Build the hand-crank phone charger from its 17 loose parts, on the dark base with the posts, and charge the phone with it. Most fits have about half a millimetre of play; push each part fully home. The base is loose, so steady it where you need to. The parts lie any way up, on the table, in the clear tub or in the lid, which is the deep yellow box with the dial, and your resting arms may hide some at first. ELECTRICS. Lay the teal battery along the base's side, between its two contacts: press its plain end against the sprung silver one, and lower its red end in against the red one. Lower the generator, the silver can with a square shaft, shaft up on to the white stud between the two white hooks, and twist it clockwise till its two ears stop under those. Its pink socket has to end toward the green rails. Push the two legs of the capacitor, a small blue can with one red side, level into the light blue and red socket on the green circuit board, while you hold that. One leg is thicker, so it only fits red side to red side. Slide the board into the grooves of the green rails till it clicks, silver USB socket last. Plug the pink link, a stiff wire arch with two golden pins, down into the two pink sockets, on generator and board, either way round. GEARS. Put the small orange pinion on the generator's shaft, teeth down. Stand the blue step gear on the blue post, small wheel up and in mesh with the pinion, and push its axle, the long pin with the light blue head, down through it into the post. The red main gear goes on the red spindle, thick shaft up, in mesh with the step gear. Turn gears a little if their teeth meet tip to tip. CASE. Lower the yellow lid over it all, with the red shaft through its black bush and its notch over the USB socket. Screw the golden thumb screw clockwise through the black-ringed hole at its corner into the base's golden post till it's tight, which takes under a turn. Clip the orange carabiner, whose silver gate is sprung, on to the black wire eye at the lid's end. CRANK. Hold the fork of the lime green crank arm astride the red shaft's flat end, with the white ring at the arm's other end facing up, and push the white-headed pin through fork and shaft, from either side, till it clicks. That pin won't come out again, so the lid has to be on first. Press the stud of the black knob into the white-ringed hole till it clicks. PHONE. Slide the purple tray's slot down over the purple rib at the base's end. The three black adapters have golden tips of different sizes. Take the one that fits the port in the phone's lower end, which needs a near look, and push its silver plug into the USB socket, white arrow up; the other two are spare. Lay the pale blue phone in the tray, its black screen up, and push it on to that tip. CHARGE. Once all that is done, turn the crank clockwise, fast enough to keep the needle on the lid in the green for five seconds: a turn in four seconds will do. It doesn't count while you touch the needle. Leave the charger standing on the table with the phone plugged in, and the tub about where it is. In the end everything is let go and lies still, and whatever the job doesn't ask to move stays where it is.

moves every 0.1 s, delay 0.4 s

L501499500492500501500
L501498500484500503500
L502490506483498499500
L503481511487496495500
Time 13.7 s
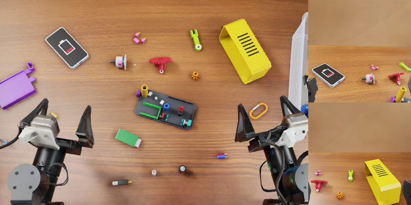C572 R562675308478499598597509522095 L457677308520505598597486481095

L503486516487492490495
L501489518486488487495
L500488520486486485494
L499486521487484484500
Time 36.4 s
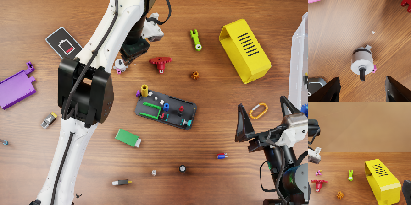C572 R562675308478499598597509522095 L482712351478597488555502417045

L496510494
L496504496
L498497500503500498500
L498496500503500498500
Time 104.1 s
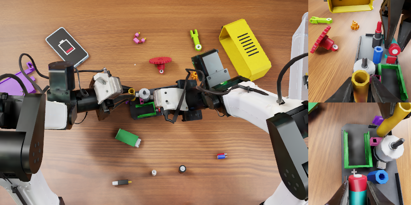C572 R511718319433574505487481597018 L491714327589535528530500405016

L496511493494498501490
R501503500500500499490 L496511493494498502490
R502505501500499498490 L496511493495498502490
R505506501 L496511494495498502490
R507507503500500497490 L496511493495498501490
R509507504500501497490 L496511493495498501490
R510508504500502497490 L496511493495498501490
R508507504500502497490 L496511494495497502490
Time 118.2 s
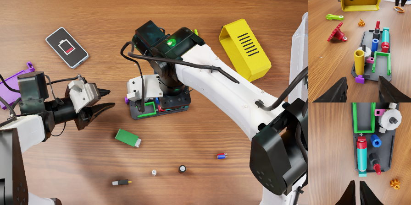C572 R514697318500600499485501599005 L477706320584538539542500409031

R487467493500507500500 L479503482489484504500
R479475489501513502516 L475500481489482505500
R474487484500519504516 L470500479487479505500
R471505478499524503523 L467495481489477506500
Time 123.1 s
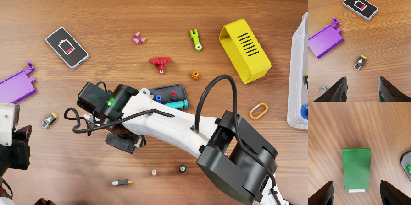C572 R489718298499600500540500592048 L432682295508571570599500488031

R503506498
R503504498
R502503499
R502503499
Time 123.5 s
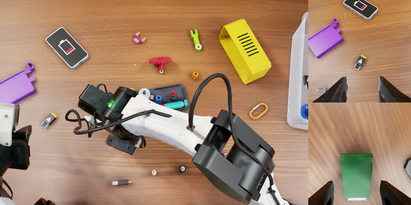C572 R489720298500600500540500591048 L432682295508571570599500488031

R502502499
R502502499
hold
hold
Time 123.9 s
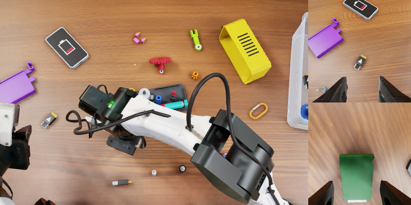C572 R489721298500600499540500591048 L432682295508571570599500488031

hold
R500500500501500501460
R500500500501500501460
R500499500500500500472
R500499500500500500472
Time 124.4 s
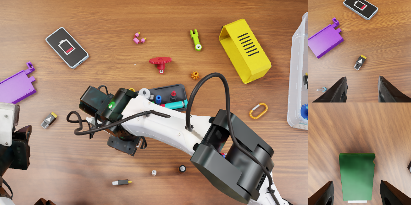C572 R489722298500600499540501591048 L432682295508571570599500488031

R500499500500500500472
hold
hold
hold
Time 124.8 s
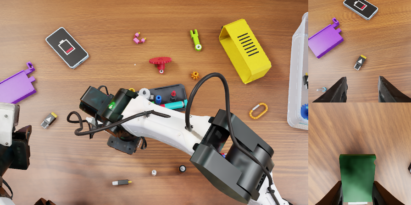C572 R489722298500600499540500591029 L432682295508571570599500488031

hold
R498484503500501503490 L503500507504498495500
R496470507500502506490 L506500513507495490500
R493462510500503509490 L508502514507494488500
R489458511498505516490 L513503514508493482500
R488457514496508522490 L514500517510491479500
R490458513493510524490 L516498517510491476500
R491462510491510525490 L519497516509492473500
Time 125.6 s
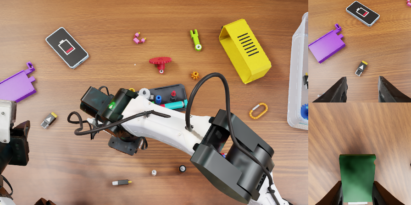C572 R490721297501600498541502591029 L432681298508567574600498491031

R492464506490510525490 L520496514508494471500
R491463505489509525490 L521496512508495470500
R491461505489509525490 L523496510507497469500
R490460505489509526490 L525496508505498469500
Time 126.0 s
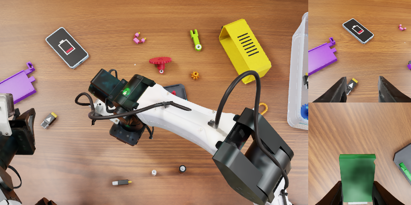C572 R489712301484599494547513587029 L434678304513555582598483497031

R491460505489509526490 L526496506504500469500
R492459504489509526490 L525496504503501469500
R492458504489509526490 L526496501502502469505
R493458503488509526490 L527497499501504469505
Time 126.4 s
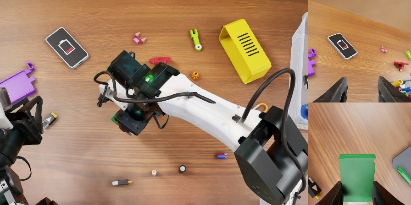C572 R487706304462592488551532580029 L440674310521540589591459496031

R494458503488509526490 L527496497499506469500
R495458503488509525490 L527497496498507469500
R496457502487509525490 L527497494497509470500
R496457502487508525490 L528498491496510470500
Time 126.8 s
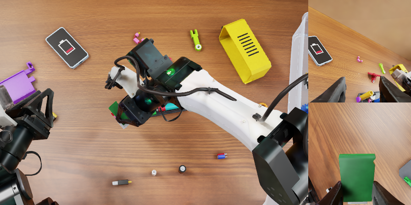C572 R485698307440579486550550571029 L447670312533525591577436490034

R498458502486508524490 L528499489495511471500
R499459501485508523490 L528499487494512472500
R500460501485508523490 L527500486492513473500
R501460501484507522490 L526501485491514473500
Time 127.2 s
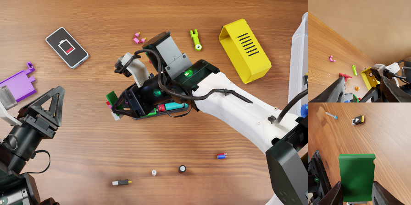C572 R482690310421560488542568560029 L456666311545510589555419482035

R502465501482507521490 L524498496493510480500
R503469502481507520490 L523496507494506486500
R502471501480507519490 L512500511495501492500
R500472501479507518490 L500500510497496495500
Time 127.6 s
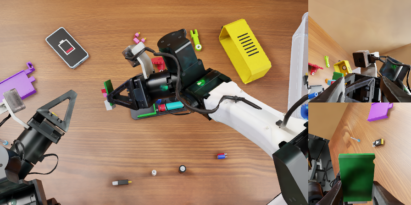C572 R479681313407536493528581552029 L464663308558498582530408476035

R500477503479507516490 L495496506500494498500
R500486507479507513490 L496496504501496499500
R499494510481507510490 L497496503502496500500
R498499509485506505490 L497496503502497500500
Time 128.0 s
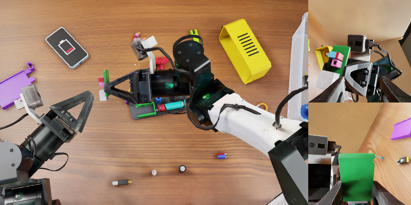C572 R478670314400510499508590544029 L472662308567494574514403480035

R498497508488505505490 L498496502502497500500
R499493508492505506490 L498496501
R499493508493506507490 L499497500
R499494508493506507490
